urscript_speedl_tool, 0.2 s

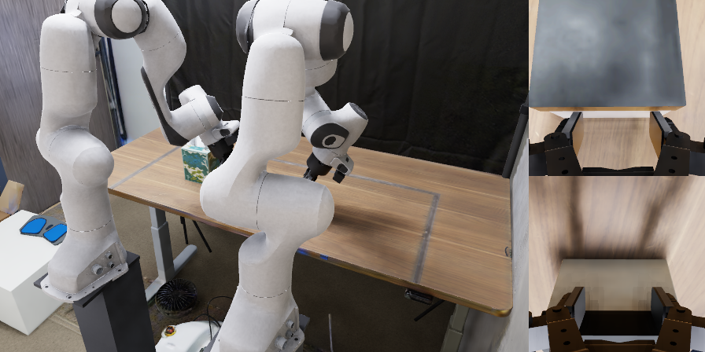R 108 689 1143, -46 88 16, -32 0 -95, 50. L -78 682 1204, 47 87 -15, -32 0 -95, 50. Camera 764, 0 48 87, 100 0 0

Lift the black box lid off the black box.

speedl(in_tool([-0.028, 0.017, -0.078, 0.19, 0.02, 0.25]), a=5) # right
rq_move(104) # right
speedl(in_tool([0.059, -0.031, -0.054, -0.15, -0.02, 0.28]), a=5) # left
rq_move(104) # left
